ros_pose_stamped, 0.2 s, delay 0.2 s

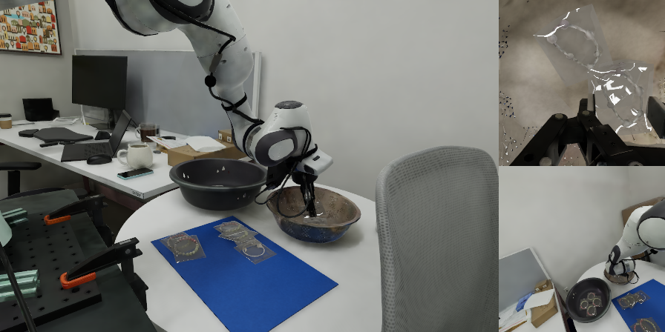R 774 -28 61, 39 -2 -92, 68 68 27, 55. Camera 82 -538 447, 62 73 -30, 77 -63 5
pose: {position: {x: 0.7737, y: -0.0275, z: 0.0612}, orientation: {x: 0.393, y: 0.898, z: 0.069, w: 0.186}}
gripper: {position: 0.0547}

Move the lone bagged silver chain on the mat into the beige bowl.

pose: {position: {x: 0.7975, y: -0.0292, z: 0.0455}, orientation: {x: 0.385, y: 0.899, z: 0.077, w: 0.195}}
gripper: {position: 0.0156}
